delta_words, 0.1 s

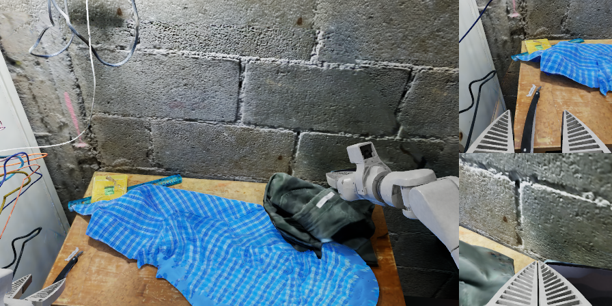R 287 781 761, -25 64 73, 93 -5 36, 0. L -394 828 466, 9 60 79, 99 0 -11, 69. Camera 917, 1 68 74, 100 -2 0

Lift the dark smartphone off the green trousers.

R right 12 down 4 away 2 tipright 1 L right 0 open 1
